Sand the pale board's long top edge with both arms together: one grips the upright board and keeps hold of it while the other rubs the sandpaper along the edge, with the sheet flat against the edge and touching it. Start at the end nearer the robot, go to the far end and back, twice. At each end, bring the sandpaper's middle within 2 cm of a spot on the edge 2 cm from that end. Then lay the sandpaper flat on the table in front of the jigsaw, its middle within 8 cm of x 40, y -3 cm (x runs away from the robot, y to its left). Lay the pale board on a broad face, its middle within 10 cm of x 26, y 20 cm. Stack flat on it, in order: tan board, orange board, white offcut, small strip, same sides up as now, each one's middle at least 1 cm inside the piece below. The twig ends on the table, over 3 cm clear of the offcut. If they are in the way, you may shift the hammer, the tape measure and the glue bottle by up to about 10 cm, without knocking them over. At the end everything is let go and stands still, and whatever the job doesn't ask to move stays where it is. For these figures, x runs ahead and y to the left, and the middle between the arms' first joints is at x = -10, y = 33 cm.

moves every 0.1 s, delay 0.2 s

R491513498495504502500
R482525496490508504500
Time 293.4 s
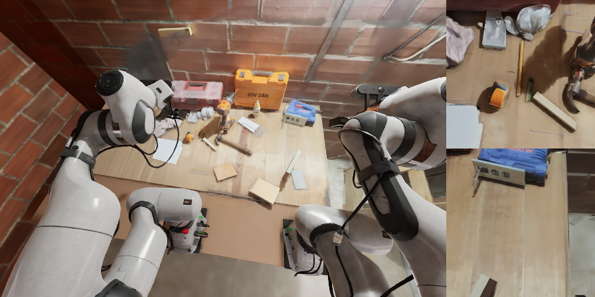C560 R605640351505588547599502487090e569595205 L438641371505589546599500489090e436596221

R468543494482514507487
R458555494477518509487
R452564495473520510478
R449568495471522511490
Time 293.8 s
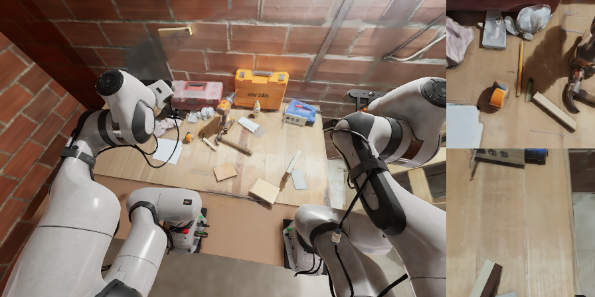C560 R600648349505593537598504479083e568592208 L438641371505589546599500489090e436596221

R451568496471522511482
R452566496472521511491
R460557499476518510490
R466550501481514509500
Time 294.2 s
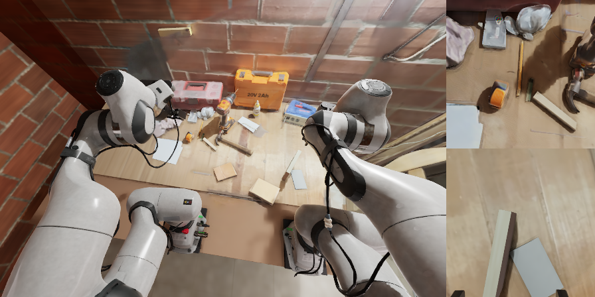C560 R586669345501599510591503458063e568582221 L438641371505589546599500489090e436596221

R478531503488510506500
R486514506494506504500
R491502507498504502500
R493495507501503501500
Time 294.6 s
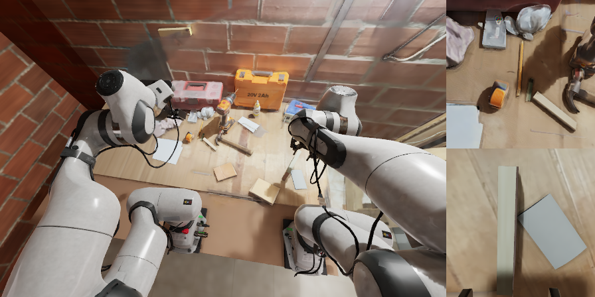C560 R578684343495600491585499448057e570574237 L438641371505589546599500489090e436596221

R494494506501503501500
R494495504501503501500
R495496503
R497497501
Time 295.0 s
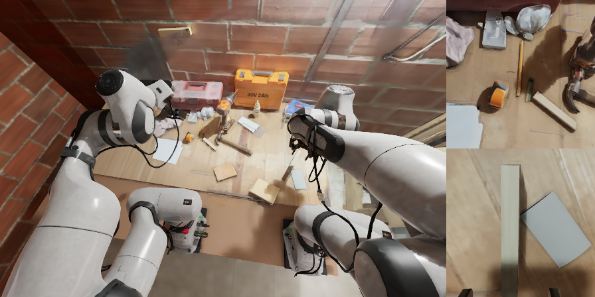C560 R577685344494599489584499446057e570572240 L438641371505589546599500489090e436596221

R498498500
hold
hold
R500500498
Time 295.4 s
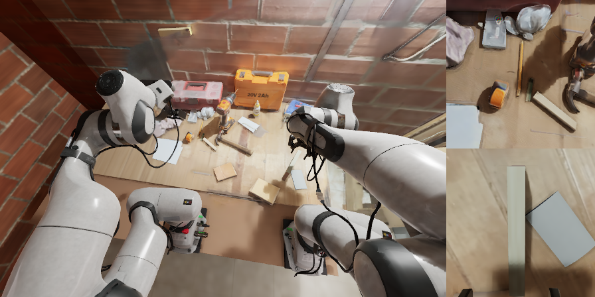C560 R576684345493599490583500444057e570572240 L438641371505589546599500489090e436596221

R500500498
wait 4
R502510501502500499500 L507505499501505498500
R503520503503500498500 L514510498502509496500
R505536506505500496500 L524516497504515493500
R506550507506500495500 L531520496505520491500
R506558507506500495500 L538522494507523488494
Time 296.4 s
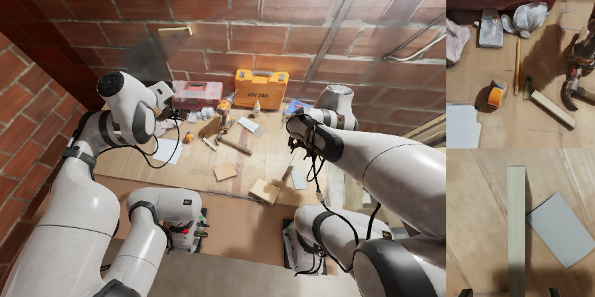C560 R576686345494599491583500444057e570572241 L439643371507589545599499485090e434596221

R506560507505500496500 L541523492508525487494
R505556506504500497500 L545523491509527486492
R504550505 L547524490509528486500
R503544504 L548523490509528485495
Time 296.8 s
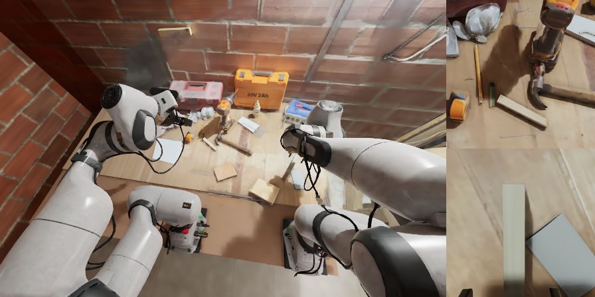C560 R577699347499600499583500444057e570571246 L448651371525586545593492465084e424598221

R502539503 L548523490509528485500
R502529502500499500460 L548522490509528485494
R501519501500499500460 L548522490509528485500
R501512501500499499460 L548522491509528485494
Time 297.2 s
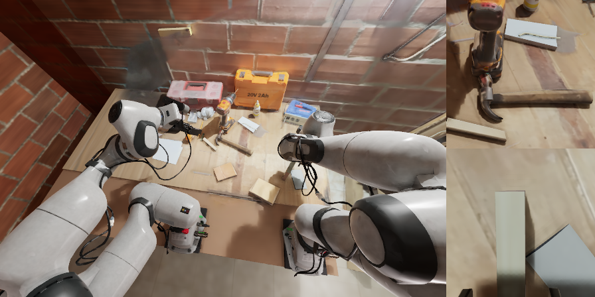C560 R578710348499600500583500444057e572569256 L460660369547579540578485440079e410601225

R502507501501499499460 L546524493508528486500
R502505502501499499476 L543527495508527487495
R502505502501499499481 L541530497507526489500
R500496502501496499481 L541531497506526489495
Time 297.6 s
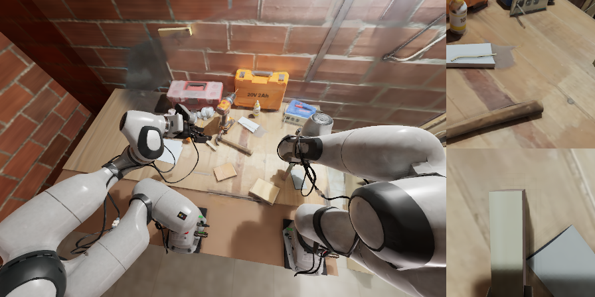C560 R578713348499600499583500444020e573568260 L474667366568567530554481418073e396602234

R498487502501493499481 L541530497506527489500
R492483502501483499490 L540529499506527489495
R487480501501475499490 L539528501506527489500
R480481499501465499490 L538528502506526489495e481505600
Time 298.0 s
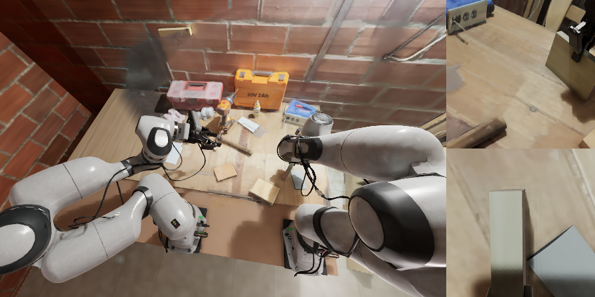C560 R578713348499600499583500444020e573568260 L485675363580557515531482407067e383601252

R476484497501458499490 L539528501507526489500e488510599
R474488496500454499490 L538528500507526490495
R475490496500452499490 L537528499506525490500
R475492496500451499490 L535526498505524490495
